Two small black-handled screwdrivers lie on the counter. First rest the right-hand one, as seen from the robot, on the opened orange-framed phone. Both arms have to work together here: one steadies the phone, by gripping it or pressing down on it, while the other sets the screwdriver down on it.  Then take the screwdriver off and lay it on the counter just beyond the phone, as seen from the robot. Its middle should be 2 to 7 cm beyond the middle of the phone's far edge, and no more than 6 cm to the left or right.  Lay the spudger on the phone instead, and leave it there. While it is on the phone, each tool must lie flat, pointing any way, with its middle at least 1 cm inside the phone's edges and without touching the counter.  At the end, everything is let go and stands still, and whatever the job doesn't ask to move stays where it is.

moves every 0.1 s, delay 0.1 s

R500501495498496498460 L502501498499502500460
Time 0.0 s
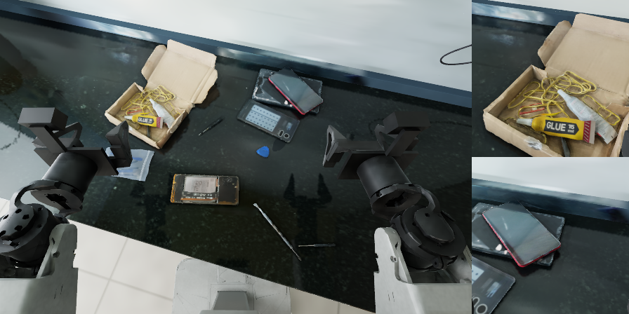C568 R557592302500534594600500500089e551584144 L436593305500534594600500500089e440584145

R498500491497491497460 L503500497499504501460
R499502484496486494460 L505502494498507502460
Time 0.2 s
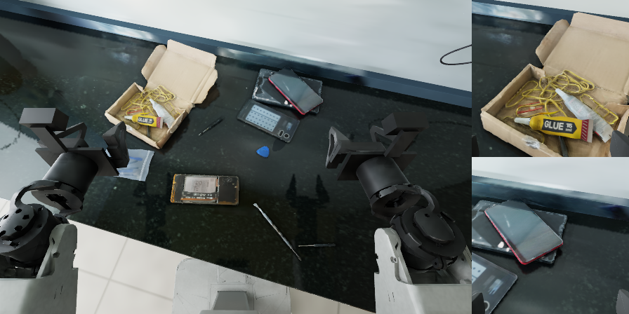C568 R556594301497536593600500503066e553584143 L436594304501534594600500499065e439584145

R502500481496484492467 L506503492498509503460
R500501479494483492483 L506502491498510503461
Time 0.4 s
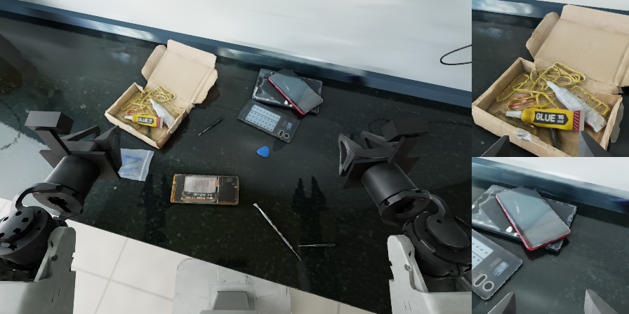C568 R556595298490539591599496513034e561582141 L438595303506536593600500493031e437584144

R500501479494483492495 L508503490498511503477
R499499480495483493500 L508503490497511503500
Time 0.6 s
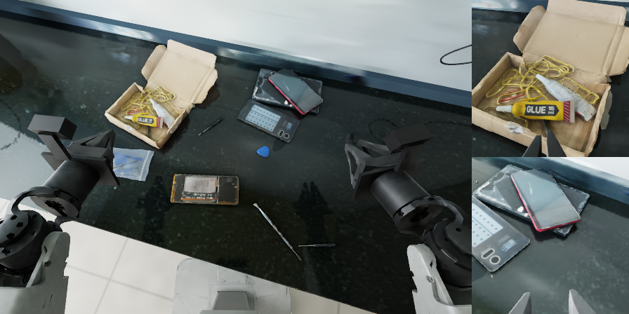C568 R556596294481544588597492525022e571579139 L440596301512538592599501486002e432583143

R499501479494483493500 L508503490497511504500
R499502478494482492500 L508502491498511504500
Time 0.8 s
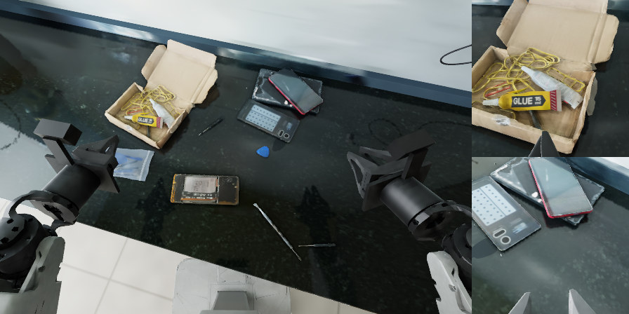C568 R557596290474549583593489536022e580575138 L442598299519541589598501479000e427582142

R499501479494482492500 L509502491497512503500
R500501479495482492500 L508503490497511503500
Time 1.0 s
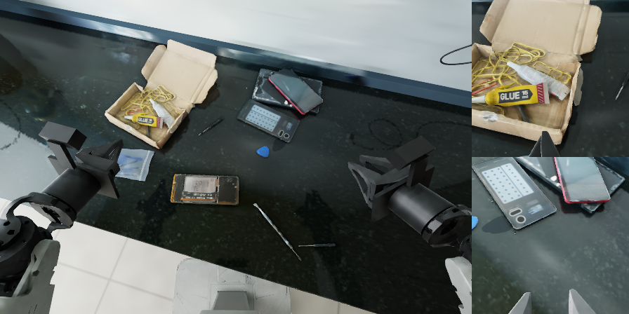C568 R557598286467554577587487547022e590571137 L444599296525543587596502471000e422580141

R499501479495482493500 L507502491498511503500
R498501478494482493500 L508503491498511503500
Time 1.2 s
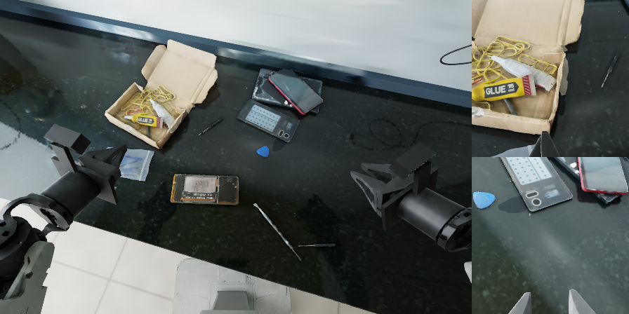C568 R557598282460559570580485558022e599566138 L446599294531545583593502464000e417579141

R498501478494482492500 L508503491497511503500
R499501479495482492500 L508504491497511503500
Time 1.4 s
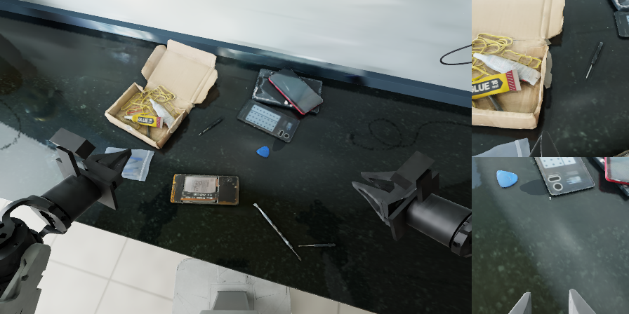C568 R557599278455564562572485567022e608561139 L448601292537547580590503456000e412578141

R499502479495482492500e534475512 L509504491498511503500
R499502478494482492500e530477513 L508503491498511503500
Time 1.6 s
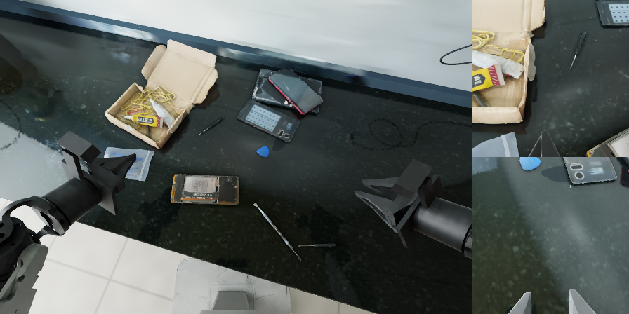C568 R558600274452569554563484576022e615556141 L451602290543550576586502450000e408577142

R498501479494483493500 L508503491498512503500
R498502479494483493500 L507504492498512504500
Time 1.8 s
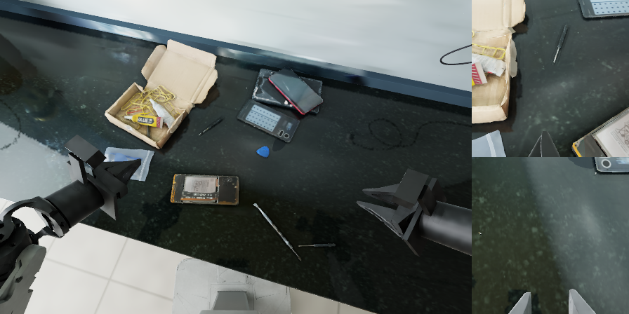C568 R558601270450574545553485584022e621551144 L453603287548552571582502443000e403576143

R498503479495482493500 L507506493497511504500
R498504479495481493500 L507506495497511503500
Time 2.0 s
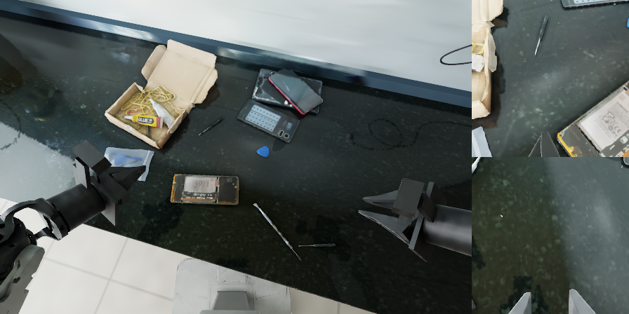C568 R558602266449578536543487589022e627546147 L455604285553554565577501436000e399574144

R498505479494482493500 L507505496498511503500
R498507479494482492500e520483524 L505506497499511503500
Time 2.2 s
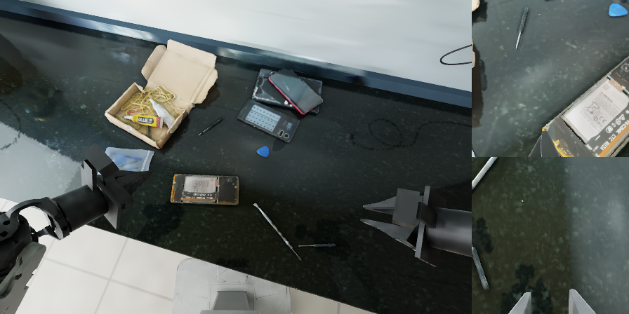C568 R558603262448581527531488594022e632541151 L457606283557557559572500431000e395574147

R498508481494482492500e517486525 L506507496498511503500
R496509486495483493500 L504508499498510503500
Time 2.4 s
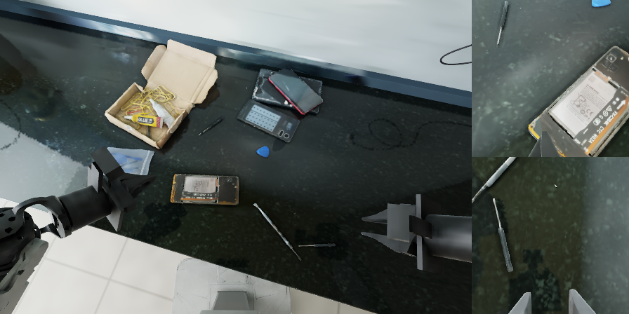C568 R558605257450585516518492598022e636538156 L459608281561559553566499425000e391573150

R496510490495483494500 L503507501499510503500
R499506496497489495500 L499503504501506503500
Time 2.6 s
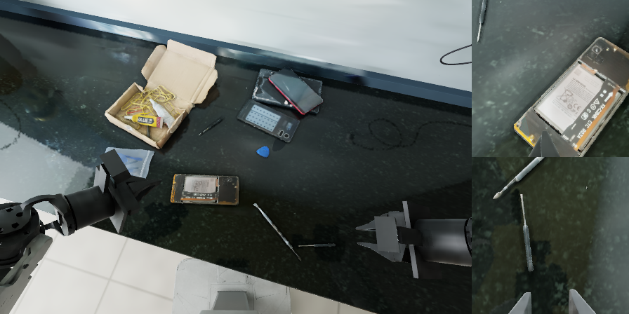C568 R555607253452587506507497600022e639536161 L461610279564560547561497421000e388572153

R501505505500494496500 L498504505501503502500
R498507504500495498500 L501506504
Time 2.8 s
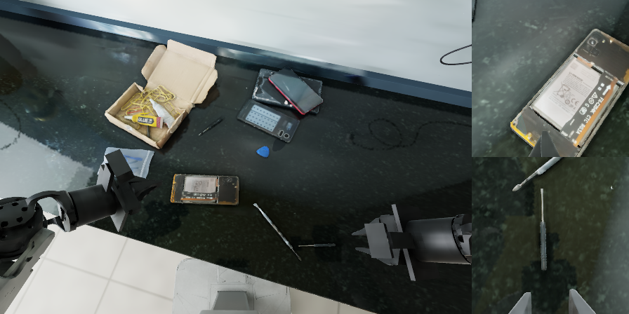C568 R555608253455589501499498600022e641535166 L461611280565561545558498419000e386572155

R495510498498495499500 L502507503
R498504502500497499500 L500502504502501501500
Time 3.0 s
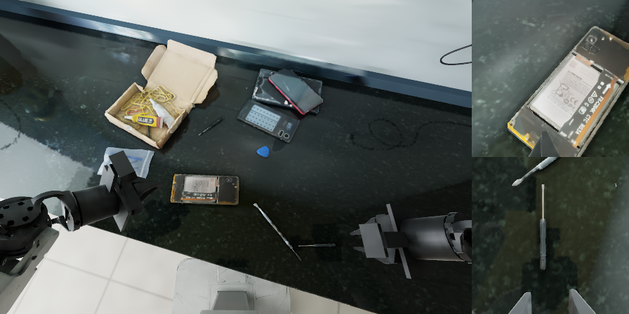C568 R555611252456590498496500600022e641536168 L462613279565562544557497418000e386572156

R498502504 L499500504
R497505501 L499500505
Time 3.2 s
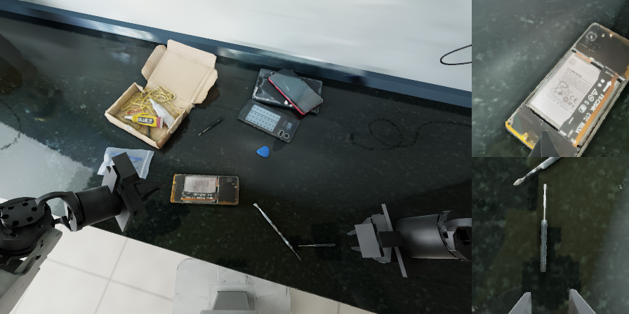C568 R555611253456590498494500600022e641537170 L462614279565562544557497418000e386572156

R496507500 L498501505
R495507499 L499501504
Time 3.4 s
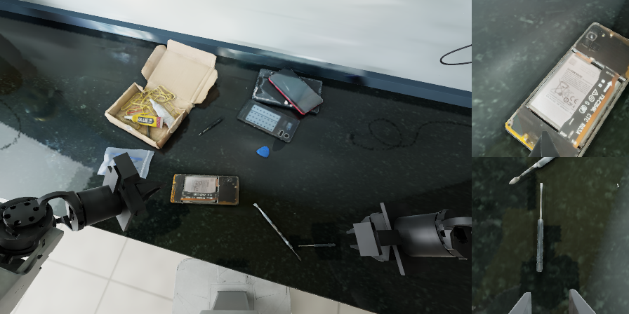C568 R554613253457590498494500600022e640537170 L462615280565562544557498418000e386573156

R496505501 L499501504
R498503501 L499499504
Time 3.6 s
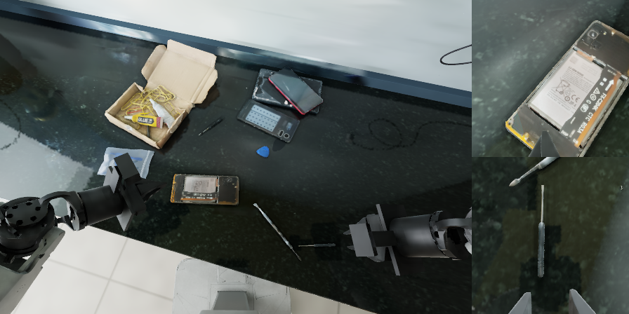C568 R553614253456590498494500600022e640539170 L462615280565562543557498418000e386573156

L498498504
L498497504
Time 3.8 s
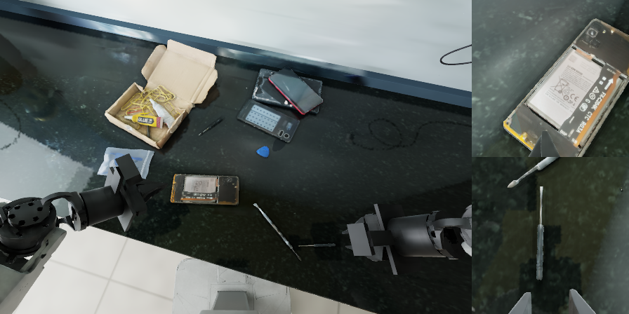C568 R553614253456590498494500600022e639539170 L462616280566562543557498418000e386573156

L498497504
L498497504
L499498503
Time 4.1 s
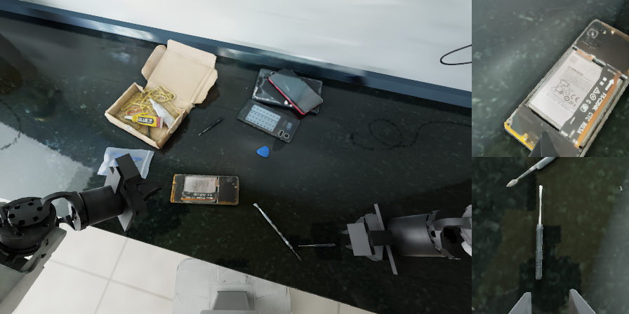C568 R553614253456590498494499600022e639539170 L462616280566562543557498418000e386573156

L500498502
hold
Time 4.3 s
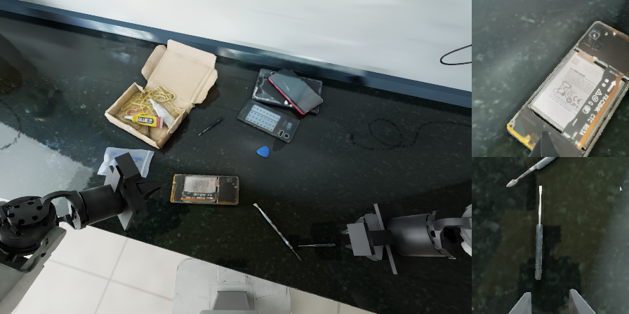C568 R553614253456590498494499600022e639539170 L462615280565562544557499418000e386573157

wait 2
R495511497500501500500 L505509503
R491521494 L511516506
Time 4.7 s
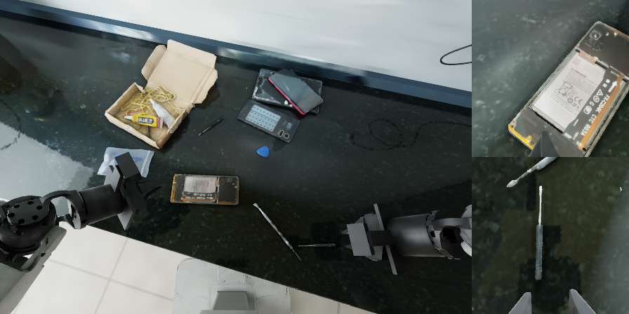C568 R553614253456590498494499600022e639539170 L462615280565562544557499418000e386573157

R492517495499502500500 L509513505
R494513499 L507510504
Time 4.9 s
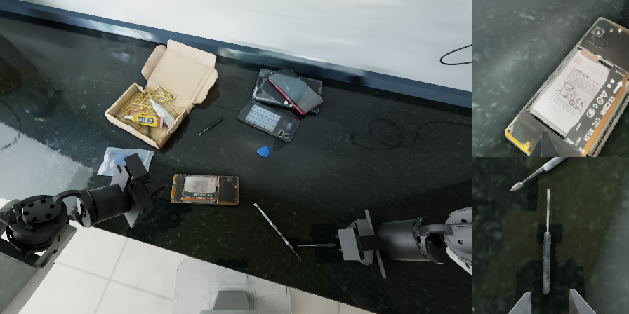C568 R551620250456590497494500600022e637543168 L464619281565562544556499417000e387574158

R495513501 L505511503
R496514502501502500500 L505512503
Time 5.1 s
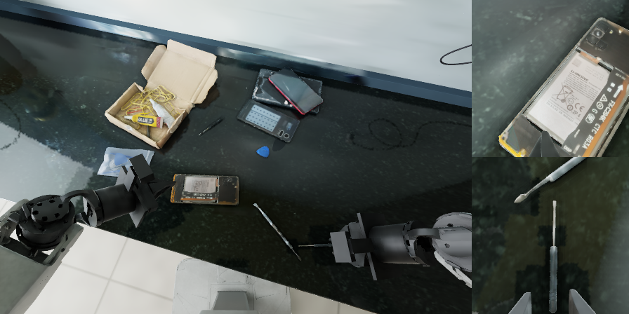C568 R549622250456590497495501600022e635545168 L465621282565562544556499417000e388575159

R496511500 L505510501
R495509499 L504507501
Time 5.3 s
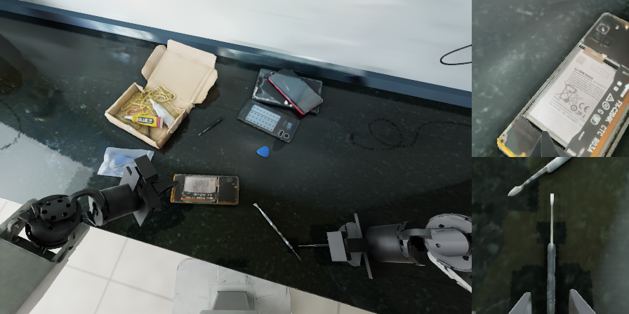C568 R549625250457590498496500600022e635546167 L466623282565562544556499417000e389576159

R497507499 L502506502
R498506502 L502505500
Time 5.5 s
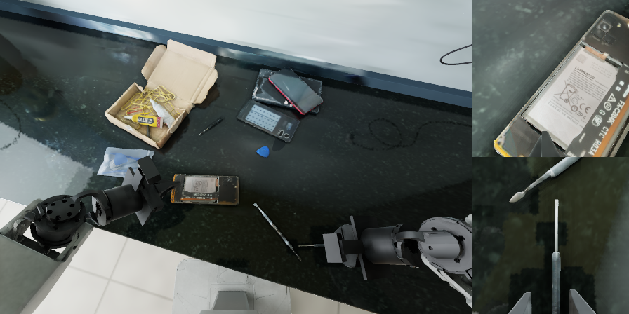C568 R548626250456590498496501600022e634548167 L467624283565562544557499417000e390576160

R497506502 L500506499
R497507502 L499506498
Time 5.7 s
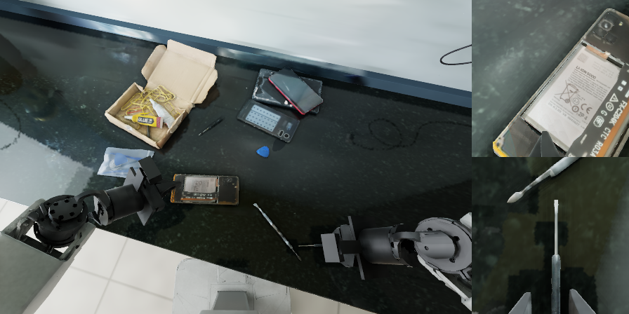C568 R548628250457590498496500600022e633549167 L467625283565562544556500417000e390577160

R497506501 L499507497
R499504501 L500504497
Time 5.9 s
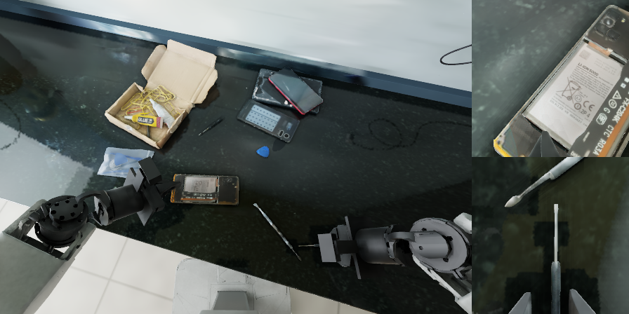C568 R547629250457590498496501600022e632550167 L466626283565562544556500417000e390577160

R499503501 L500502498
R499502501 L501501498
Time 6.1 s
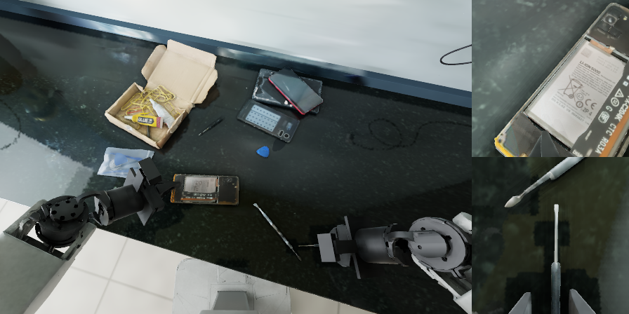C568 R547629250457590498496501600022e632550167 L466626283565562544557500418000e390577160

R500502501 L501501498
R499502501 L501501498
R499502501
R500502502
R499502501
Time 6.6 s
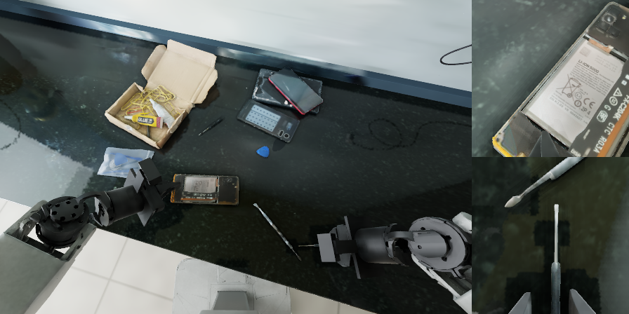C568 R547629250457590498496501600022e632550167 L466627283565562544557500418000e390577159

R499502501
R500502501
R499502501
R500502502
R499502502
R499502501501501500478 L497503499
R499502501501501500478 L495507497
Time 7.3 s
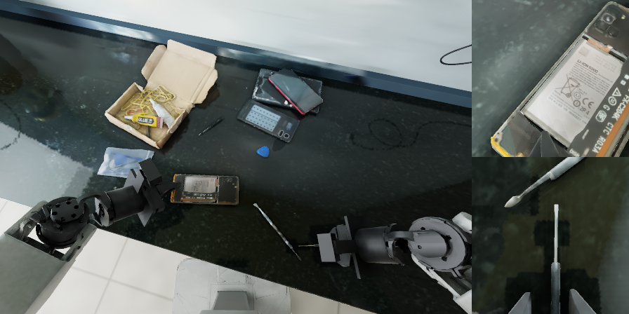C568 R547629249457590497496502600016e632550167 L466627283565561544556500417000e390577159

R500496505503502500490 L495508497
R500490509504502500500 L496506497
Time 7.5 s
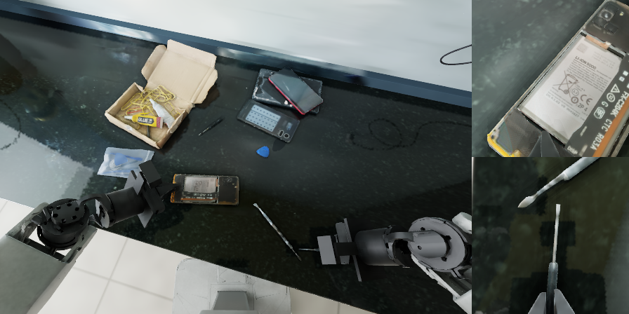C568 R547629248457590495495503600005e632550167 L466628282566561544556500417000e390576159

R497486508503501500500 L497503499
R495485504 L497504499
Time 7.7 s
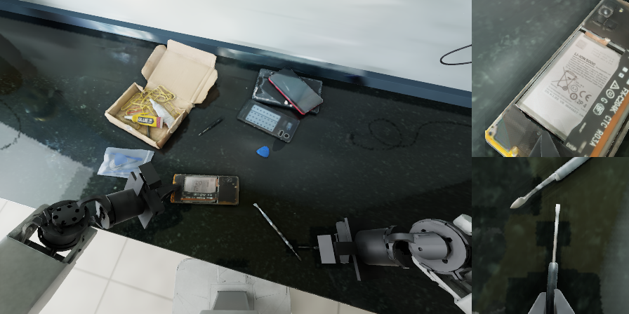C568 R547628249457590498497501600005e632550166 L466628282566561545556500417000e390576158

R494485503 L497504499
R495487503 L496504499
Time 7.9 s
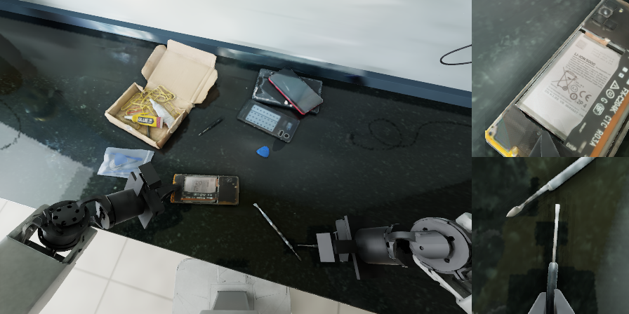C568 R546626250457590498497500600005e632550167 L466628282566560545556500417000e390576158

R496488502 L496504499
R495489501 L497504498
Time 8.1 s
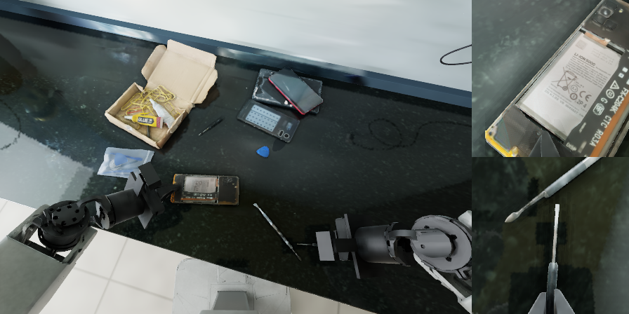C568 R545625250457590499497500600005e632550167 L466628282566560545556500417000e390576158

R495489501 L497504498
R496489501 L498504499
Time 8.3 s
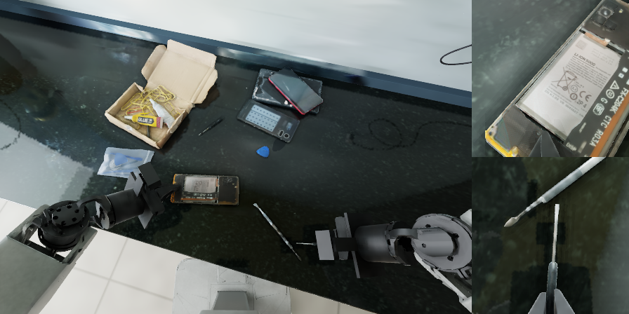C568 R544623251457590499497500600004e632550168 L466628282566560545556500417000e390576158

R497492501 L498504499
R499494501 L498503499
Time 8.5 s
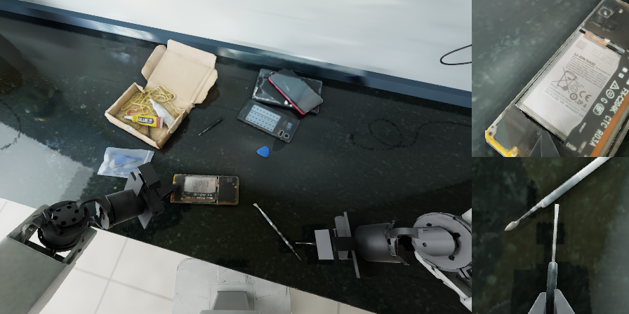C568 R544622251457590499497500600004e632550168 L466628282566560545556500417000e390576158

R499496500 L498503499
R499496499 L499503499
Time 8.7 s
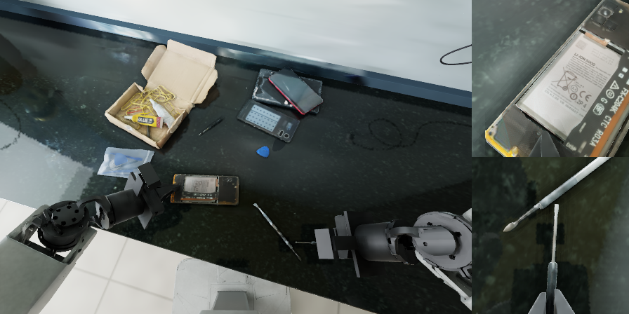C568 R544622251457590499497500600004e632550168 L466628282566560545556500417000e390576158

R499496499 L499503499
R499496499 L498502499
R499497500 L498502499
L499502499
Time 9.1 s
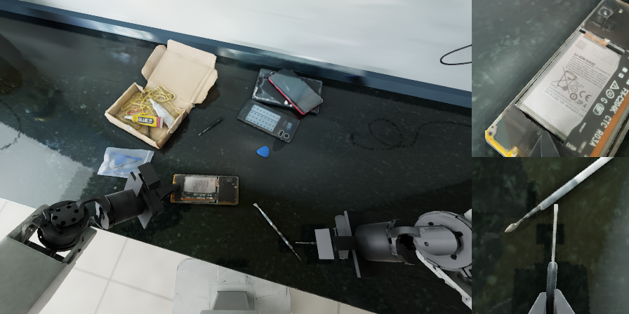C568 R544621251456590499497500600004e632550168 L466628282566560545556499417000e390576158

L499502499
L499502499
L499502500
hold
L499502500
L499502500
R492500505 L498502500
R483499509 L498501500
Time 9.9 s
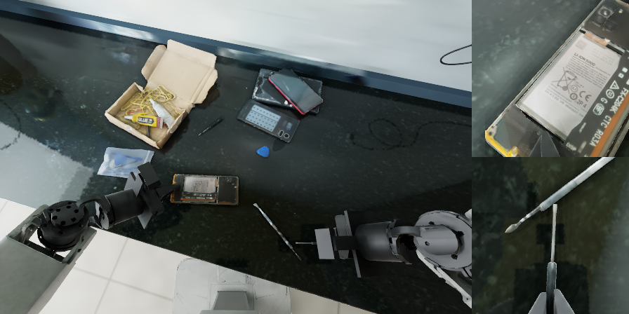C568 R543621251457590498497500600004e632550169 L466628282566560545556499417000e391576158

R474498518501501500496 L498501500
R468498523 L499502500
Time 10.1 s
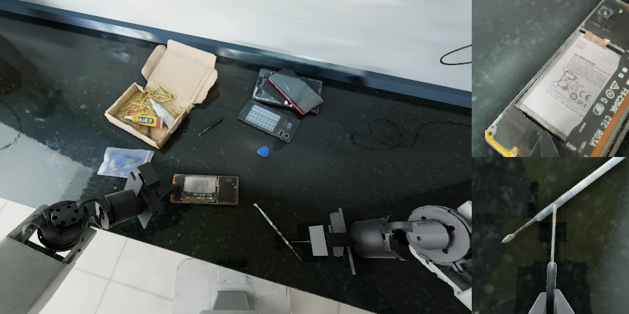C568 R540621253457590497496501600004e630553171 L466628282566560545556499417000e391576158

R468498524 L499502499
R470499526502502501496 L499502500
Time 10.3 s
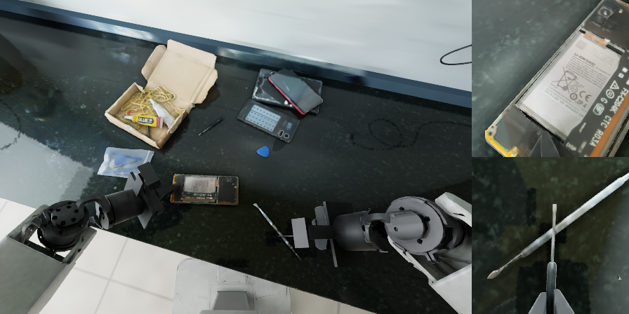C568 R533620256457590498496501600004e626559175 L466628282566560545556499417000e391576158

R470500525 L499502500
R468500524 L498502500
